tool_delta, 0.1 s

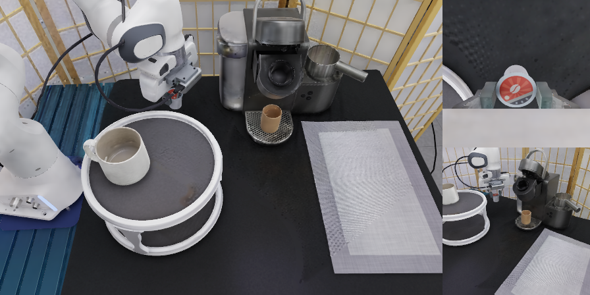R -131 671 668, 1 100 -2, 53 2 85, 49. Camera 785, 0 81 58, 100 0 0

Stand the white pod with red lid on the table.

R502511537498502500499
